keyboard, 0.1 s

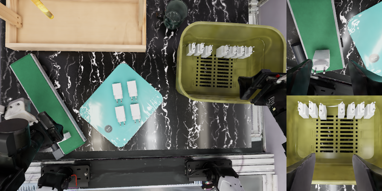R 333 466 54, 2 63 78, 100 0 -3, 56. L -287 568 -105, -13 91 40, 93 -2 36, 56. Camera 741, 4 100 1, 100 -4 0

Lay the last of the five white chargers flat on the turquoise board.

R> x1 L> a2 f2 s4 k2 q1 l1
